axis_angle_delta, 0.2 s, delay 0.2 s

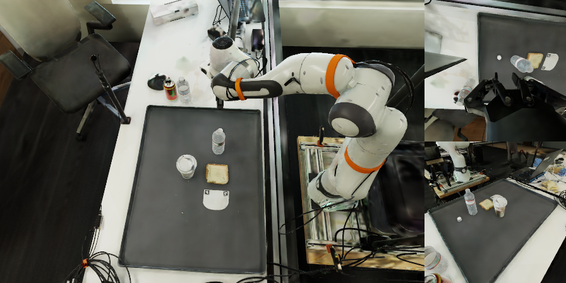R 494 -304 258, 1 1 -100, -9 100 1, 45. Camera 473 392 1272, 3 -45 -89, -100 -6 -1

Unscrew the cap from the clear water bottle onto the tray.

position: -0.2 -0.1 -0.1; rotation: -0.55 0.80 -0.24 1.3; gripper: 4.5
